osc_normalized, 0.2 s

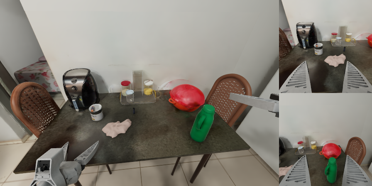R 338 -331 482, 94 1 -34, 1 -100 -2, 119. L 346 275 223, 93 3 -37, 4 -100 0, 119. Base. Camera 48 24 679, 85 0 -53, 0 -100 0

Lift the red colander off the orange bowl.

[0.000, 0.000, 0.000, 0.000, 0.000, 0.000, -0.98, 0.000, 0.000, 0.000, 0.000, 0.000, 0.000, -0.98, 0.050, -0.036, -0.022]
